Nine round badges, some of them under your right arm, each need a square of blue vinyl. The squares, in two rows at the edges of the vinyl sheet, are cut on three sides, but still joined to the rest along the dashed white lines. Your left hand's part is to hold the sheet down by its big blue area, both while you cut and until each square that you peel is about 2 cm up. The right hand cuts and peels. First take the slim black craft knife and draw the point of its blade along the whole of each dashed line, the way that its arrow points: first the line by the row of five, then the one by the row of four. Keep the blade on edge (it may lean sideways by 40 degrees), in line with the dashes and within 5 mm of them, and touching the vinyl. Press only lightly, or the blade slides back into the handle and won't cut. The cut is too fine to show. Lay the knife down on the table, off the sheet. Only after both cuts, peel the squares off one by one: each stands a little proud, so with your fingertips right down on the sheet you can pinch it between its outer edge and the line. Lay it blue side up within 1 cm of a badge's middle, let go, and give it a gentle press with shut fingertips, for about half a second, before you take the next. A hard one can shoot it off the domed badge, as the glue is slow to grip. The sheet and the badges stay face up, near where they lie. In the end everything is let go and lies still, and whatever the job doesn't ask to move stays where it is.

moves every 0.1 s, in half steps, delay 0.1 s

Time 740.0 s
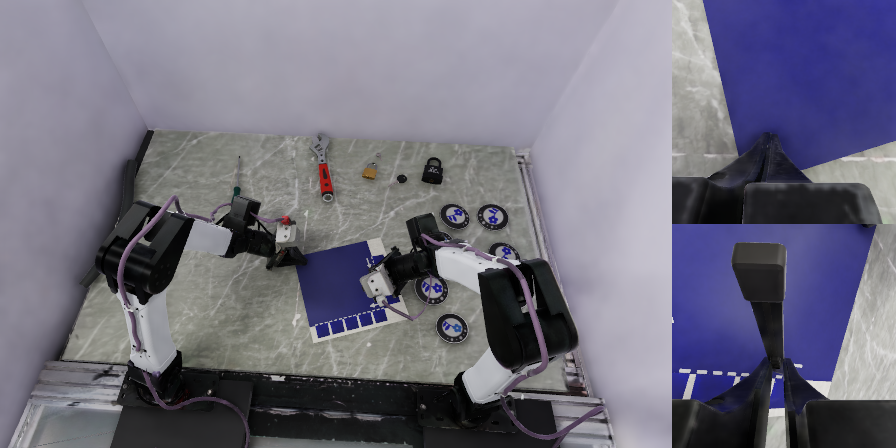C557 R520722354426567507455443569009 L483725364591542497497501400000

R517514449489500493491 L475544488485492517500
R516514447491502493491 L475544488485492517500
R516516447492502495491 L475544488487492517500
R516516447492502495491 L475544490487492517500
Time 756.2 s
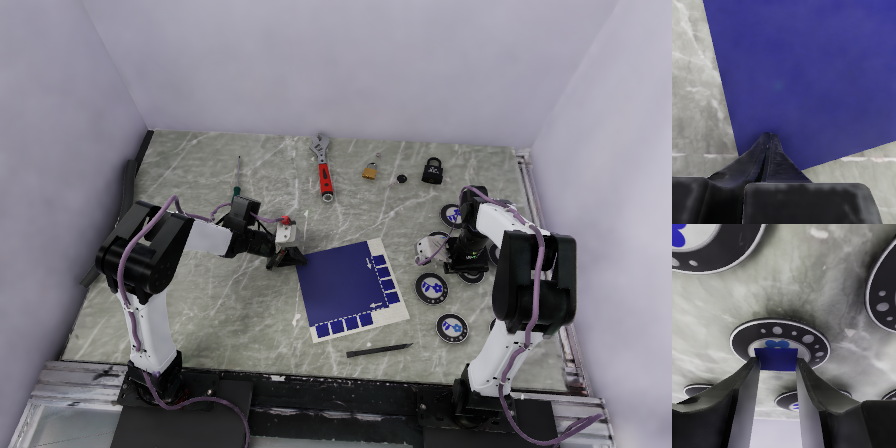C557 R584728361501600501492499600028 L483725364591542497497501400000

R498502498498500502509 L475544488487492517500
L475544488487492517500
L475544488485492517500
L475544488485492517500
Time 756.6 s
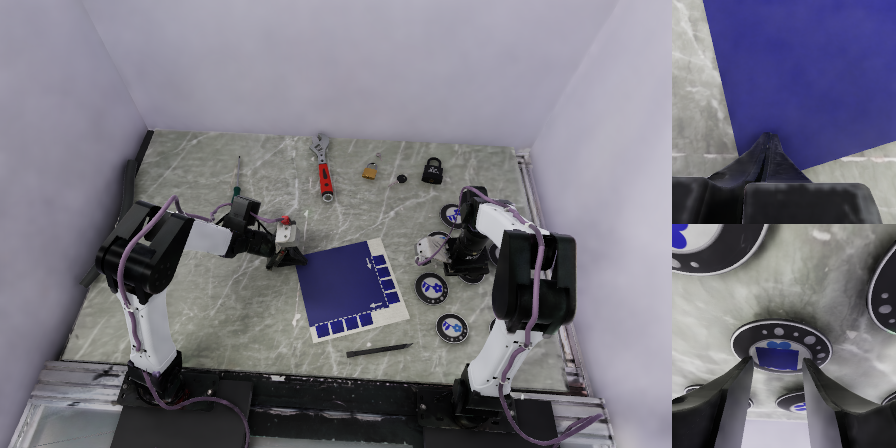C557 R584728360501600500492500600037 L483725364591542497497501400000

R499470510510500501500 L475544488485492517500
R499442520522500499500 L475544490487492517500
R499440520524500498500 L475544490487492517500
R499440522524500498500 L475544490487492517500
R499456514518500499500 L475544490487492517500
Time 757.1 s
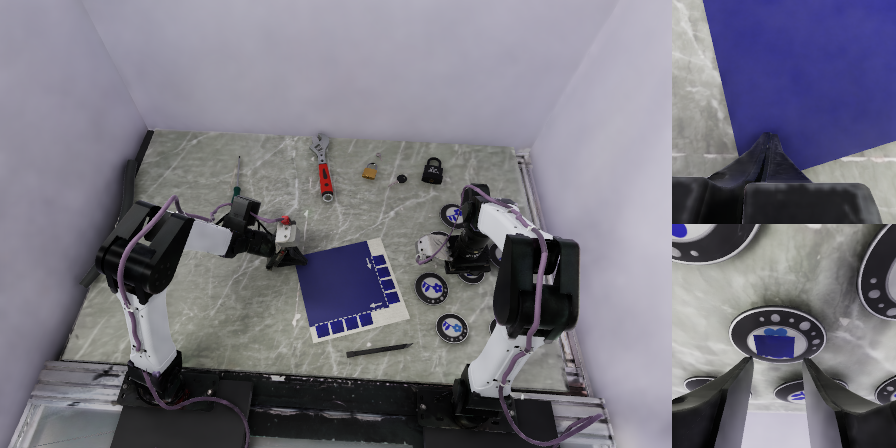C557 R584723362501600506492494600037 L483725364591542497497501400000

R499474510510500499500 L475544490487492517500
R498502500500500502462 L475544488487492517500
R498524494492500503462 L475544488487492517500
R498530494490500503477 L475544488487492517500
